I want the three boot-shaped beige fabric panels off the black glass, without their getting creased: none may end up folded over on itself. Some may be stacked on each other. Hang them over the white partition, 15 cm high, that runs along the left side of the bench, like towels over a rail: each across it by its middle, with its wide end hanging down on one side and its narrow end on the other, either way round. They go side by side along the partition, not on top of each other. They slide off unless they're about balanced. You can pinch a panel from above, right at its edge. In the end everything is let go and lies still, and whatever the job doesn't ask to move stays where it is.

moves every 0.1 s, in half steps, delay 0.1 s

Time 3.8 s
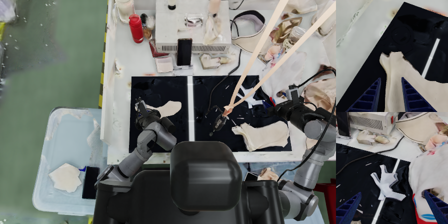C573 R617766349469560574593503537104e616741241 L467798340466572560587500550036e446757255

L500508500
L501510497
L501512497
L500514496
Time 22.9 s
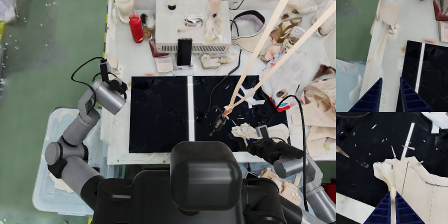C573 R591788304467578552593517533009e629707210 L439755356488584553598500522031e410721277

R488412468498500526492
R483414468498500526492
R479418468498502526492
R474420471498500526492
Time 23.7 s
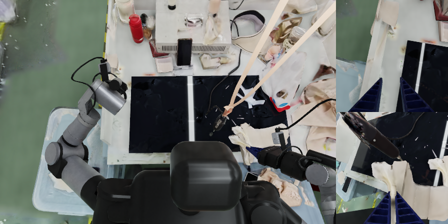C573 R580757291438562549578554530009e622697195 L439755356488584553598500522031e410721277

hold
hold
hold
hold
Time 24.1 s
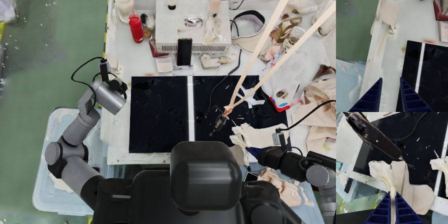C573 R579756290438561549578555530009e621697194 L439755356488584553598500522031e410721277

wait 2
R495496498499500503492
R488492495498498505492
R471490488497498513492
R457490486498500517492
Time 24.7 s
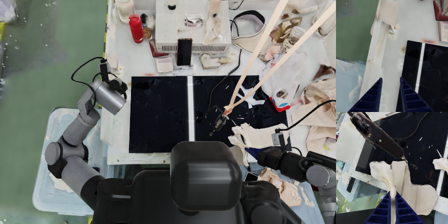C573 R577755289435559548576558531009e620698194 L439755356488584553598500522031e410721277

R434498482497500524492
R421506482496500527492
R415516488496502527492
R411522494497504524492
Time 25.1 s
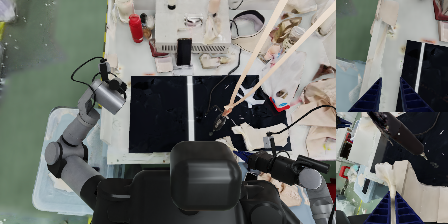C573 R562756286426548547565571528009e618703192 L439755356488584553598500522031e410721277

R411526498498506521492
R412528500498506521492
R412532500497506520492
R413534502498506519492
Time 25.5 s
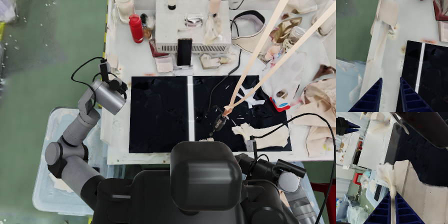C573 R547762286423540550557579525009e615711192 L439755356488584553598500522031e410721277

R416534498498502519492
R419540497498500517492
R420544494497498515492
R420546494498496514492
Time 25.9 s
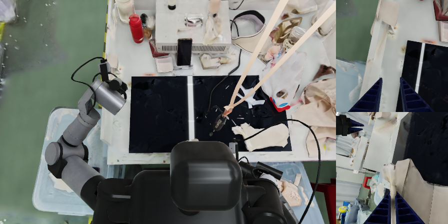C573 R530770286419531551547585523009e609724194 L439755356488584553598500522031e410721277

R424548496498494510492
R423550499497492506492
R424550510500488500492
R426550518502486495492
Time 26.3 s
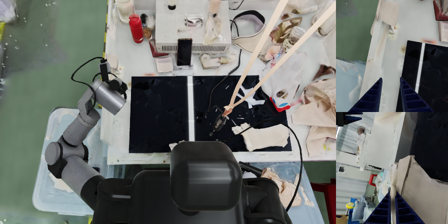C573 R514780285415527546541587525009e602736200 L439755356488584553598500522031e410721277

R431546531503486487492
R433546541502486483492
R438538550507486478492
R441534555507486474492
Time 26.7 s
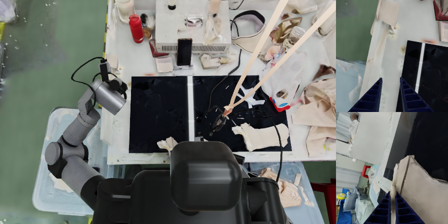C573 R500790292415536538548582531009e595748214 L439755356488584553598500522031e410721277

R445526564509488473492
R449522571510490472492
R454520571509492473492
R455516570509494473492e460514602
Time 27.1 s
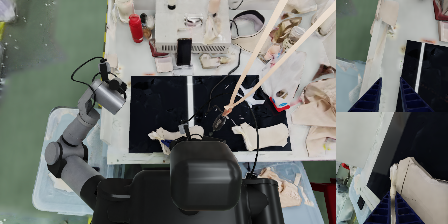C573 R489797308422552535563566541009e583757233 L439755356488584553598500522031e410721277

R464512561509496478492e479504594
R469508550508494480492
R481508532504496487492
R488504520503498494492
